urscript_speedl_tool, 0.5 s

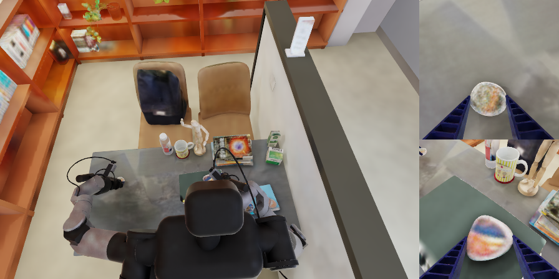R -14 1177 436, -59 63 51, 65 0 76, 66. L -543 1293 478, 13 86 49, 96 0 -26, 53. Camera 1336, -1 86 50, 100 2 0

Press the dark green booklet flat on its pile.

speedl(in_tool([-0.016, 0.043, -0.021, -0.22, 0.00, 0.17]), a=5) # right
rq_move(131) # right
speedl(in_tool([0.031, 0.073, -0.022, -0.02, 0.00, 0.03]), a=5) # left
rq_move(157) # left
